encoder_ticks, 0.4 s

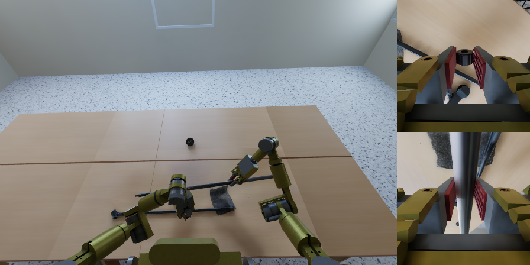R joints -36 92 -106 73 51 -116 -62, 522 -208 193, -13 52 -84, -98 -20 2, 22. L joints -137 -114 153 -93 -44 127 58, 340 49 173, -3 -2 -100, -51 86 -1, 21. Camera -71 -44 1213, 70 2 -71, -1 -100 -3
1640,3099,842,2881,2629,725,1345,22,487,747,3783,986,1549,3496,2709,21

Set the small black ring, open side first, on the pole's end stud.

1640,3099,842,2881,2629,725,1345,0,387,747,3735,1023,1492,3585,2209,0
